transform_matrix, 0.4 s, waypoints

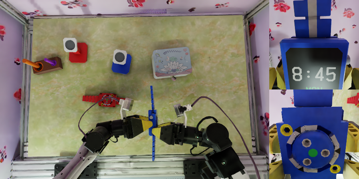R 222 -50 271, 16 97 -21, -2 -21 -98, 66. L 247 -35 268, 16 -97 20, 1 20 98, 93. Camera 307 20 862, 9 0 -100, -2 -100 0
right matrix: 0.987 -0.018 0.159 0.222 -0.159 -0.205 0.966 -0.050 0.015 -0.979 -0.205 0.271; gripper: 0.066
left matrix: 0.987 0.009 0.162 0.247 0.157 0.204 -0.966 -0.035 -0.042 0.979 0.200 0.268; gripper: 0.093

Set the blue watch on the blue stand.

right matrix: 0.987 -0.017 0.159 0.222 -0.159 -0.205 0.966 -0.050 0.016 -0.979 -0.205 0.271; gripper: 0.052
left matrix: 0.987 0.011 0.161 0.247 0.155 0.203 -0.967 -0.036 -0.044 0.979 0.199 0.268; gripper: 0.052
